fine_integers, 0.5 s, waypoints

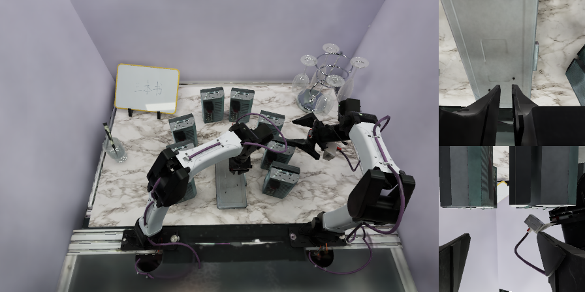R 326 -223 208, 29 65 -70, -92 39 -2, 86. L 226 -16 108, 23 5 -97, 0 -100 -5, 17. Camera -146 61 940, 50 -1 -87, -2 -100 1
32650,-22311,20814,-13487,20075,5320,8576,22555,-1564,10762,-30668,60,-3523,1658

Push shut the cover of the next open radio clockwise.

27952,-22225,20947,-13317,18701,5690,8578,21372,-1981,10045,-31990,-1724,-596,1700
